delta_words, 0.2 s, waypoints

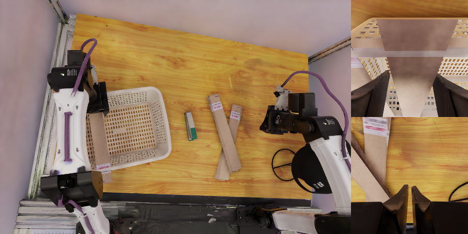R 488 705 68, 2 97 22, 100 -1 -5, 4. L -144 733 108, 0 100 -4, 98 1 19, 56. Camera 827, 19 97 14, 98 -19 0

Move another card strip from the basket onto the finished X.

R right 0 tipaway 0 open 1 L right 1 up 16 away 4 tipaway 3 open 1
